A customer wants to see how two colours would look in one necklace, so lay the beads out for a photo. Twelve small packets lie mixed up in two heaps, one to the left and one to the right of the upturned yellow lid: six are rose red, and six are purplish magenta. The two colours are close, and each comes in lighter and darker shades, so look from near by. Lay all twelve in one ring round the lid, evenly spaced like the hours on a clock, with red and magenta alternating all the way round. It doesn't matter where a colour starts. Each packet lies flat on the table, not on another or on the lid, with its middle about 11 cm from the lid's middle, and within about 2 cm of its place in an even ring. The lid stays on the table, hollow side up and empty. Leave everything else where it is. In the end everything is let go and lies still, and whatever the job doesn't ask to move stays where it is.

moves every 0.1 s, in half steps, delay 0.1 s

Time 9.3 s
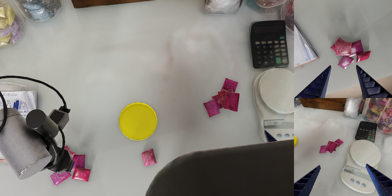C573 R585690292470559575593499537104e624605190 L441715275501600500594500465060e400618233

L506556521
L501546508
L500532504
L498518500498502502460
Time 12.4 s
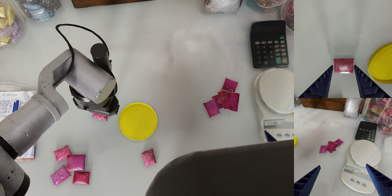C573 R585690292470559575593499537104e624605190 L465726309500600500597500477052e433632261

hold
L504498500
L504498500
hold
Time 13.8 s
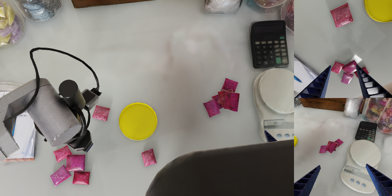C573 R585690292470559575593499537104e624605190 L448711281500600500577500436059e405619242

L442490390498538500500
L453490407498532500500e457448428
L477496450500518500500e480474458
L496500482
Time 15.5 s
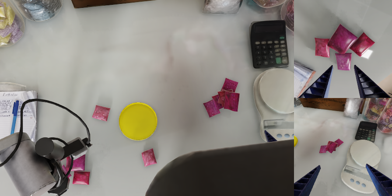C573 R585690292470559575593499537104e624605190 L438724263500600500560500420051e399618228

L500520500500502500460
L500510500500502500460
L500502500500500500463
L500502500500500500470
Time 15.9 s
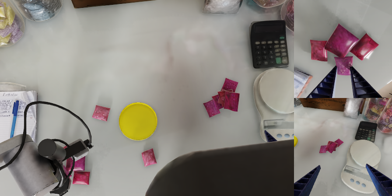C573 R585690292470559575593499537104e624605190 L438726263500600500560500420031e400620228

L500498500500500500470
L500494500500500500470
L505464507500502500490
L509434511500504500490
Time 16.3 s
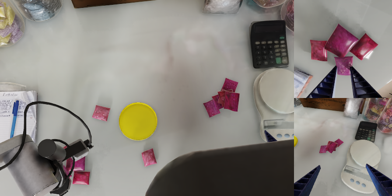C573 R585690292470559575593499537104e624605190 L438724262500600499560500420031e399618229

L523430532502510498490
L534442541500514500490
L525466533502510500490
L511488515
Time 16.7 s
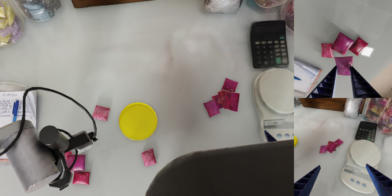C573 R585690292470559575593499537104e624605190 L443712269500600500554500416031e399616233

hold
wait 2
L527504533500510500490
L556510564500520500490
L583514594500526498490
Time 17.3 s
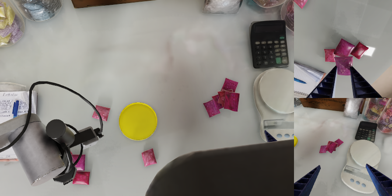C573 R585690292470559575593499537104e624605190 L449713275500600500547500412031e404619239

L588518605500530500490
L577532596502526502490
L559548574500522502490
L527550537500512502490
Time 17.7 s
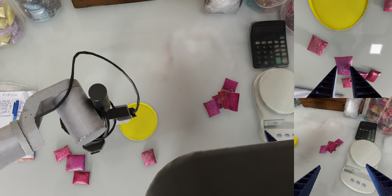C573 R585690292470559575593499537104e624605190 L465720293501600500528500404031e418627253

L505542515
L496526500498500502514
L500512498498500500509
L502502500500498500507
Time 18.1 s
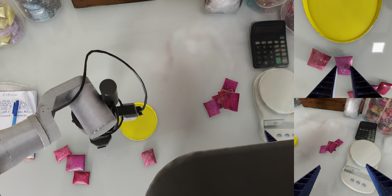C573 R585690292470559575593499537104e624605190 L466726294500600500527500404040e423630255

hold
hold
hold
hold
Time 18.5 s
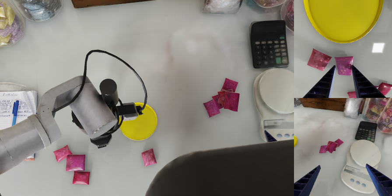C573 R585690292470559575593499537104e624605190 L466726294500600500528500404040e423629255

L498468498500488500525
L498436496500476500525
L484434480502450498514
L472448459502428498500
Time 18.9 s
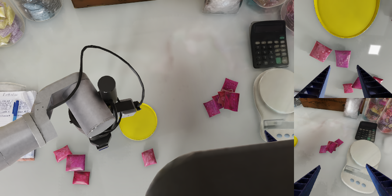C573 R585690292470559575593499537104e624605190 L465716293500600500548500412064e419628253

L460470438500422500500
L460482436500422500500
L456488432500420500500
L454486431500420500500
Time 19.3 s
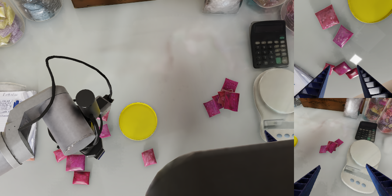C573 R585690292470559575593499537104e624605190 L456712279500600500589500455064e410627241

L458486434500426498500
L460488438500428500500e468494417
L477494466500460500500e485500448
L493498489500490500500
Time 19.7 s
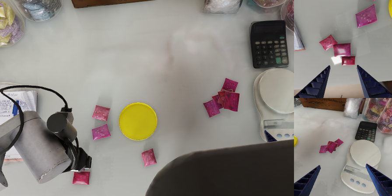C573 R585690292470559575593499537104e624605190 L448710268500600499600500498064e403626229

L500498504
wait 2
L477520526500466500500
L457540550500434500500
L447558555500426500500
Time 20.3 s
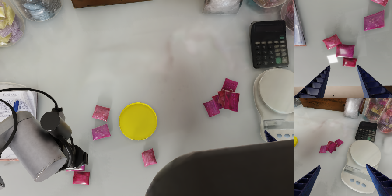C573 R585690292470559575593499537104e624605190 L444714273500600500598500522064e405627227

L451566550500432500500
L471558527500462500500
L489544509500488500500
L500526498498500500460
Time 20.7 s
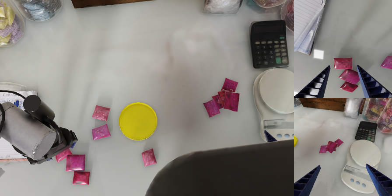C573 R585690292470559575593499537104e624605190 L438725280500600501587499549064e408632228

L498512496498500500460
L500504500500500500460
L502500502500500500461
L500496502500500500461
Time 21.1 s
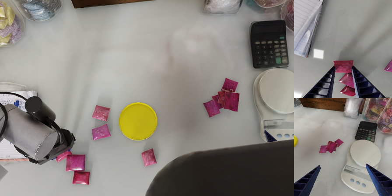C573 R585690292470559575593499537104e624605190 L438726279500600500587500549039e409633228

L500494500500500500462
L506464501500498500490
L512434501500496500490
L531432507502494500490
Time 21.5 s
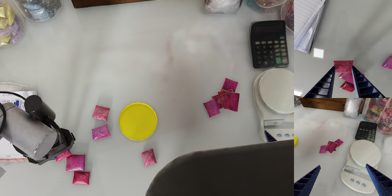C573 R585690292470559575593499537104e624605190 L439720278500600499586500551039e408632228

L547442509502492500490
L536468505
L514488505
hold
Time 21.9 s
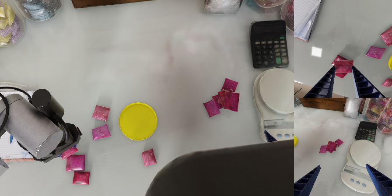C573 R585690292470559575593499537104e624605190 L445712279500600500584500554039e409632230

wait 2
L536506503500490500490
L572512507500482500490
L608516506500478498490
L620520509500474500490
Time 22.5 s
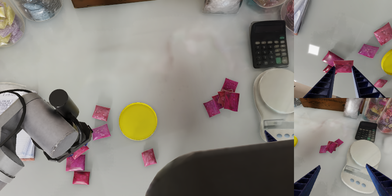C573 R585690292470559575593499537104e624605190 L458714281500600501577500564039e415637233

L600538505498480500490
L568554502498486500490
L528552499500492502490e525512510
L508540499e507502507
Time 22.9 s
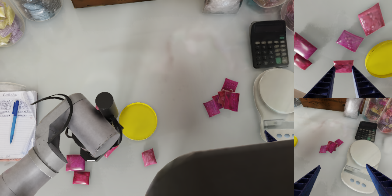C573 R585690292470559575593499537104e624605190 L474723282500600500569500572039e426644237

L496522500500500500514
L498510500500500500513
L500504498500502500512
hold
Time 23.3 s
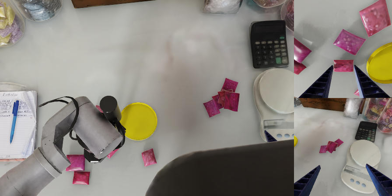C573 R585690292470559575593499537104e624605190 L473726282500600500569500572051e427644238

hold
hold
L496468498498510500514
L494434497498520500514
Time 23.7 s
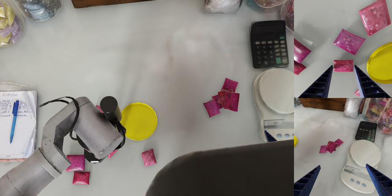C573 R585690292470559575593499537104e624605190 L473724280500600499571501570057e425642238

L463430488502544500509
L435446470502566500500
L412466453502572502500
L412478449502572498500
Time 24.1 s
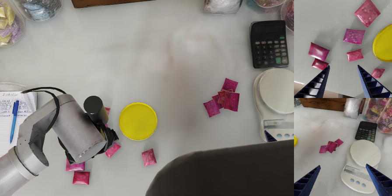C573 R585690292470559575593499537104e624605190 L461712276500600500594500535066e414634236

L420486452500562500500
L432486459498554502500
L466492477498530500500
L489498491500508500500
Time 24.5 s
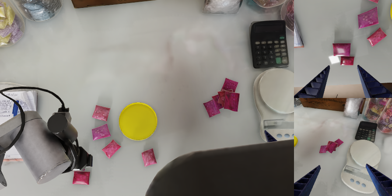C573 R585690292470559575593499537104e624605190 L448710269500600500600500499066e403624230

hold
hold
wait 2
L499528510
L500554522
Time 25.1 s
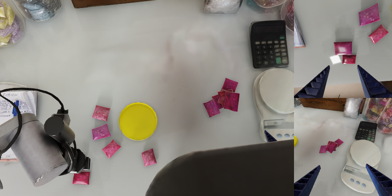C573 R585690292470559575593499537104e624605190 L448712269500600500600500498066e403624230

L500566520
L498562516
L497548506
L498534502
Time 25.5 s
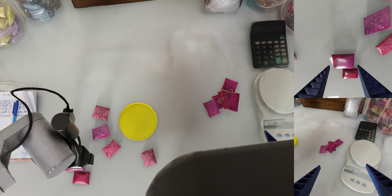C573 R585690292470559575593499537104e624605190 L448724272500600500600500498066e407629231

L500520500500498500460
L500510498500498500460
L500502500500500500460
L500502500500500500460
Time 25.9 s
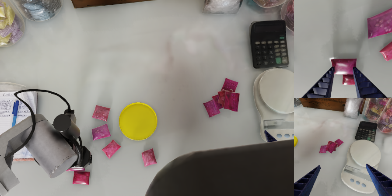C573 R585690292470559575593499537104e624605190 L448726272500600500600500498042e408630231

L500498498500500500460
L500494498500500500460
L503464506500504500490
L505434513498508500490
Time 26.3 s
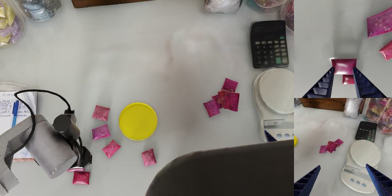C573 R585690292470559575593499537104e624605190 L448724271500600499600500497042e407629232

L515430538502518500490
L523440550502526500490
L519466536502516500490
L506488517
